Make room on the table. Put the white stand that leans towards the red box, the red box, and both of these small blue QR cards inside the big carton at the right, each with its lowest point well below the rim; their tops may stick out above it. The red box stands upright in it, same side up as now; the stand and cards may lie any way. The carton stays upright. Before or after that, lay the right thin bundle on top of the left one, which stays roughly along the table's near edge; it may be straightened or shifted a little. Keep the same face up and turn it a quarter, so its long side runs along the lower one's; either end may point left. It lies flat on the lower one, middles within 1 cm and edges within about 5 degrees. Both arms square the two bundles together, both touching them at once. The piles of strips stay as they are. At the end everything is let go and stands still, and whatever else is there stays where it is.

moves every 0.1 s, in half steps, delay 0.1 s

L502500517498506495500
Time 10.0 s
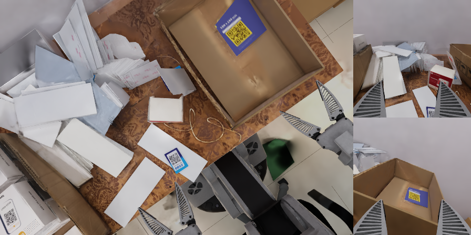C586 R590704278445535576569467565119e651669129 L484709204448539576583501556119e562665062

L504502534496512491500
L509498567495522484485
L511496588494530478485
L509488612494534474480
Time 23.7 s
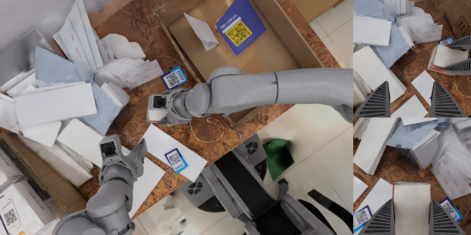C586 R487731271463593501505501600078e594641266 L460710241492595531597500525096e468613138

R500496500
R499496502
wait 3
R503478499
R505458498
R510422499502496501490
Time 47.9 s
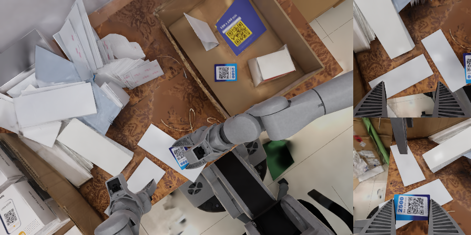C586 R505731233453583470447501585075e623644276 L466725204498600506591500541112e470609127

R552394567504504493500
R557402579506504494500
R562412586505504496500e558458502
R571432600506506494500e564474499
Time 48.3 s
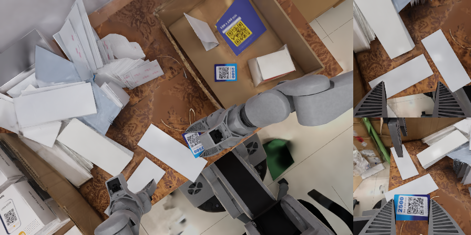C586 R516710246456585472449501586075e632632278 L466725204498600506591500541112e470609127

R582454604504508493500
R583476607504508493500
R585494608504508493500
R579516605504508493500
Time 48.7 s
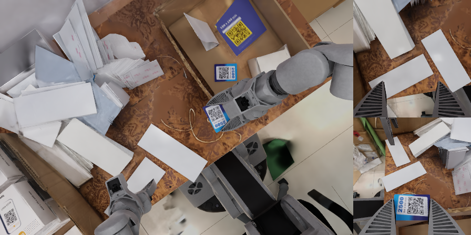C586 R532703266459588477453501588075e645629277 L466725204498600506591500541112e470609127

R577534601504506493500e551528487
R563568580503504495500e539546487
R553602557500506496500
R537624529498504495500
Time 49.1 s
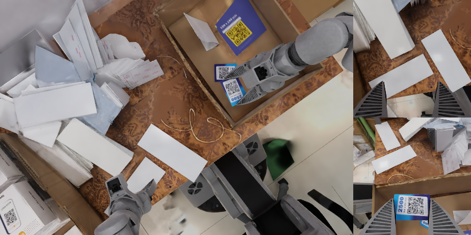C586 R545711285461590481456500590075e654633274 L466725204498600506591500541112e470609127

R520630518
R511630506
R509628500499500497500e493566492
R508608498e491560491
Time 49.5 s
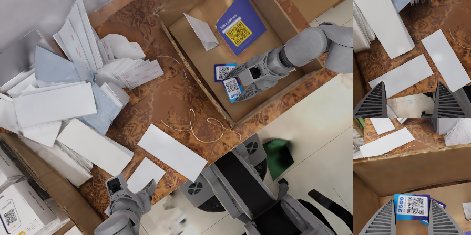C586 R548735290462591482458500591075e655643273 L466725204498600506591500541112e470609127

R509598491
R506572494
R504554493
R505532496501498498514
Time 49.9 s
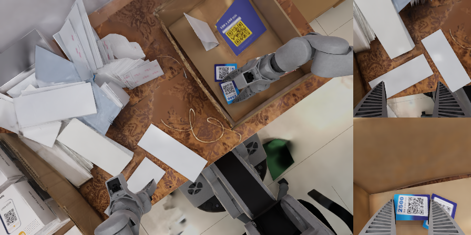C586 R548750289462591482458501591075e654651272 L466725204498600506591500541112e470609127

R505516496501498498514
R504508497501500498509
R504508497
R503508495
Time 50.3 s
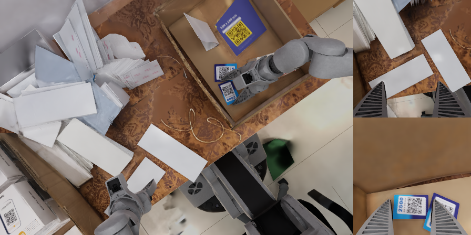C586 R548752290463591483458500591088e653652271 L466725204498600506591500541112e470609127

R503506495
R505506496
R504504497
hold
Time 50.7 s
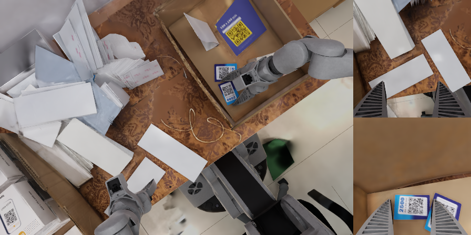C586 R549753289463591482458501591088e653652271 L466725204498600506591500541112e470609127

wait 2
R502482501 L509512512502494501500
R500462500 L519522524502488501500
R496426503 L539544542503478504500
R494400503 L555558558504470505500
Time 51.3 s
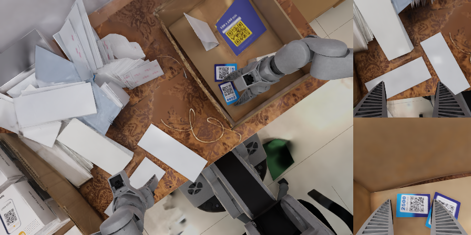C586 R550749288464592482458501591088e654650272 L468728208496600507588500547112e470609130

R492378502500500504506 L567570564505466503500e495496584
R491368500499498506506 L569574565505464503500e501498606
R487368495496498511511e517476498 L559562576508468507500
R482372490494498515508e521484495 L562572561504470505500
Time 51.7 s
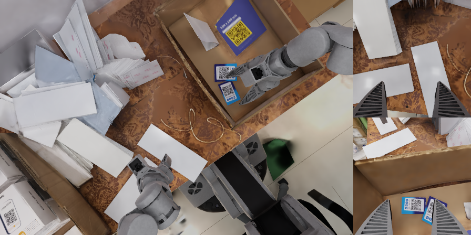C586 R548726288462590481457501590094e657643272 L480741221491599510574500567112e469610145

R491410479490498518514 L557574542501472503500
R485422473488496521511 L550572530501476503500
R484438480492496519510 L538558518501482503500e524518577
R487452486495498513506 L530544512500488500500e524506565
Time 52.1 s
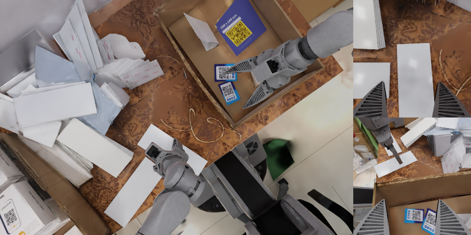C586 R545708284452584475455501590110e661641271 L490754230486598511560500580112e471617163

R491472491496498507500 L512516516
R495486497 L502504505
R496490500 L499502497
R495490497 L501502498
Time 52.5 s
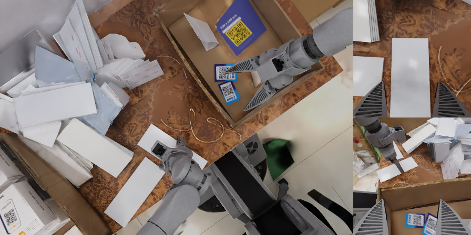C586 R545705283449581473455501589114e663640270 L493757232485598511558499582112e474617170

R495490497
R495490497
R496492498
R498496499
hold
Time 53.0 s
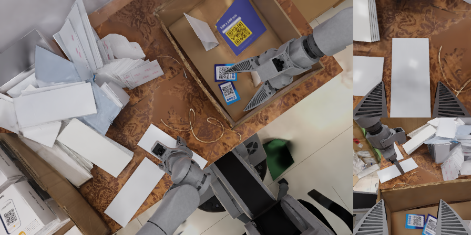C586 R544704283448581473454501589114e663640270 L493757232485598511557499582112e474617170

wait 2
L500504500
L500508500
L499512497
L499508497e511488517
L498506499e512486520
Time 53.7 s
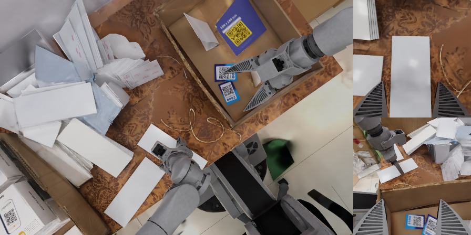C586 R544704283448581472454501589114e663640270 L493760231486598510557500582112e474618170

L494500511
L495504504
L497504501
L500506500
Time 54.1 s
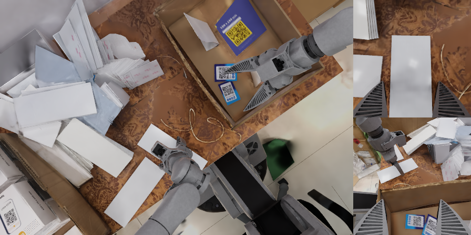C586 R544704283448581472454501589114e663640270 L493760232486598511557499582112e475616173

L500506500
L500504500e508496511
L498502499e508494511
L497498505
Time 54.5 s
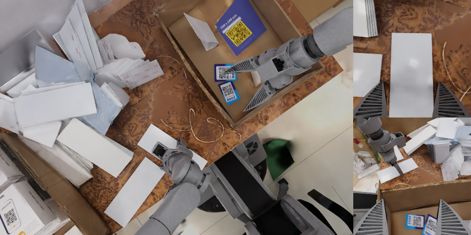C586 R544704283448581472454501589114e663640270 L493762231486598510557500582112e476617174

L496500503
hold
L497502501
hold
L500504500
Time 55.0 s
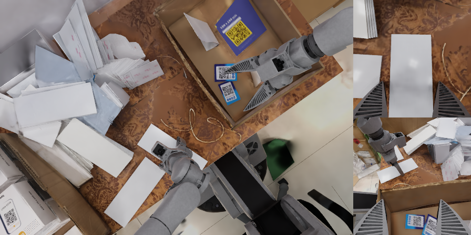C586 R544704283448581472454501589114e663640270 L493762232486598511557499582112e476616174

L500504500
L499504502
L500500500
hold
L500498500
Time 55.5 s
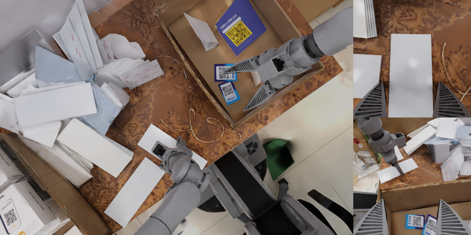C586 R544704283448581472454501589114e663640270 L493762232486598511557499582113e476616174

hold
L500496500
L500494500
L498494499500500500469
L498496499500500500469
L500498500500500500487
L502500501500500500493
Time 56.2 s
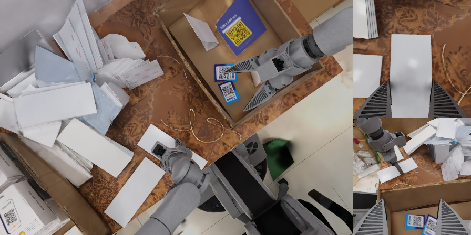C586 R544704283448581472454501589114e663640270 L493761232486598511557499582090e476616174

L500496500500500500493
L500492500500500500493
L500472500
L499454497
L499466502
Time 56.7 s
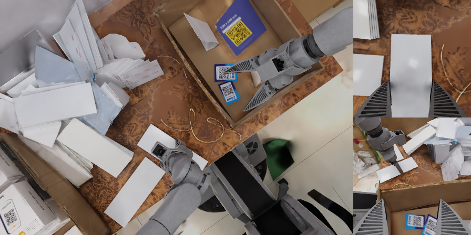C586 R544704283448581472454501589114e663640270 L493758231486598511557499582090e476614173

L499486502
hold
hold
hold
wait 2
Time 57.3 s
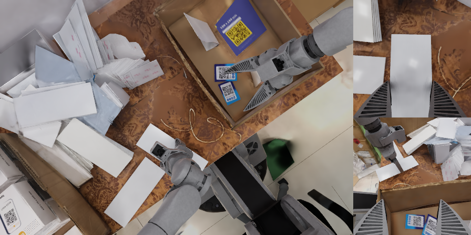C586 R544704283448581472454501589114e663640270 L493755232485598511557499582090e476612172

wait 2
R487504486499498502500 L491498488500510500505
R471508473 L482496479500520500500
R447516446497494505500 L464492466500534500500
R432524429496490507500 L452486455503546499500
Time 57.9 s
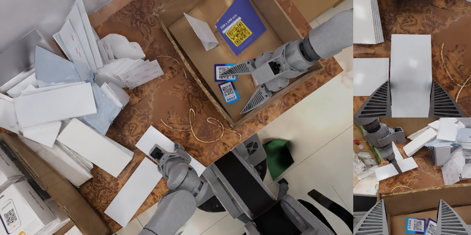C586 R540704279447580472454501589114e660641271 L490755228487598511565500576090e474610167

R420528413496488507500 L445482447503554499500
R411530404494488506500 L443480446503556499500e490468415
R409532400494488506500e426550510 L439482448502556501500
R410534403494488506500e423558503 L440482451502554501500
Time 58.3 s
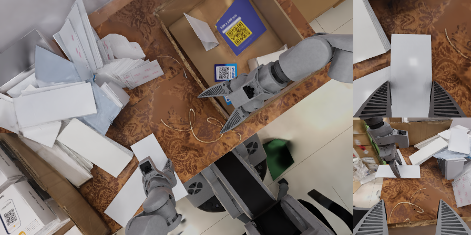C586 R523708263445576466447500585114e651646274 L479754217493598516589499545090e471605151

R416550399493488505500 L446486452501554498500e493506417
R414550403494486506500 L449490452501556498500e494518415
R411552408497484505500 L456502446498554499500
R416562408495484504500 L463502455498554499500
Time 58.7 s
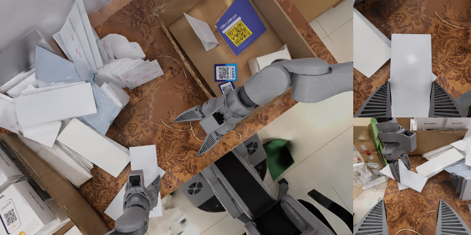C586 R506715246444572458440501580114e635656273 L468752208500598518600499504090e470605137

R418570412495482504500e409564466 L469504469501554498500e502516460
R424580415498480504500e408566456 L472508476503554499500e498520467
R431590414497480501500 L483518473501550498500
R435598419498478499500 L487514486501550498500
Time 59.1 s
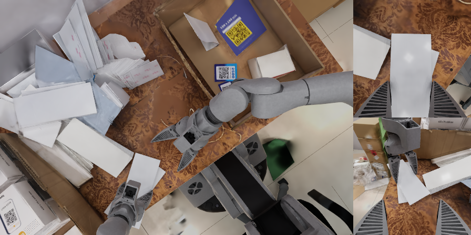C586 R489729231448570451431500573114e618666267 L462754201507598516594499465090e470607130

R441596429498478499500 L487512495503542499500
R443588433498480499500 L490518492501534498500e494526494
R457576445500484500500 L498526492500520500500e493536492
R469566453500488500500 L506540485499508497500
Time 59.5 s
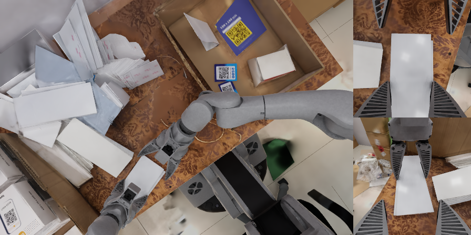C586 R478747220455569444422500563114e600673255 L459756201511598515581500441090e470608131

R486554472500492500500e460526444 L507526492
R496546482 L502510496
R501526487
R502512492 Le498508495
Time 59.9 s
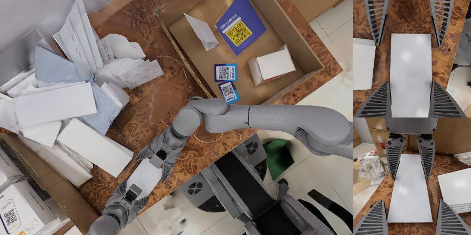C586 R475756216457569442420500560114e592677246 L460760199512598514579499439090e469611131

R503506495 Le498508495
R502506496 L504506493
R502506496 L500504496
R504506497
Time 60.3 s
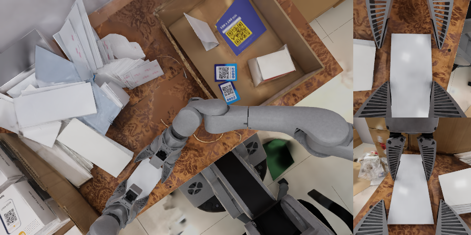C586 R474757216457569442420500560114e592677245 L460760200512598515579499439090e469612131

R504504497
R504502497
hold
R502504501
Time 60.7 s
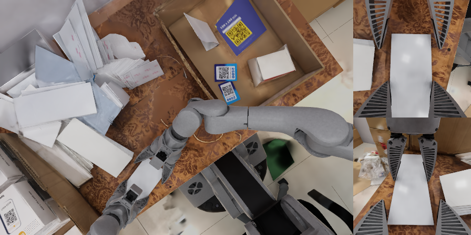C586 R475757215457569442419500559114e592677245 L460761199512598514579499438090e469612131

hold
hold
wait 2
R498504499 L498500499500498500490
R497508501
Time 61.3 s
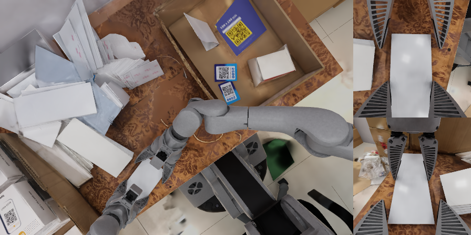C586 R475757215457569442420500559114e592677245 L460761199512598514579499438090e469612131

R498508499 L498500499
R497508496 L496500498
R497504496
R500502496
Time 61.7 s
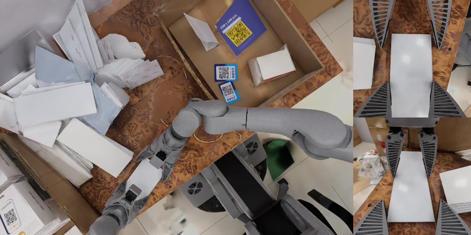C586 R475759216457570442420500560114e591678244 L459761199512598514579499439090e469612131

R500502496
R501504498 L502498501500500500522
L502498501500500500522
R502502496 L502500501500500500516e499510493
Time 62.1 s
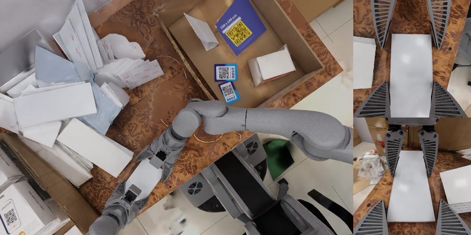C586 R474760216457570442420500560114e591678243 L459761199512598514579499439102e469612130

L500504500e499510493
R499500497 L503508495
R499500497 L501504498
R499502497
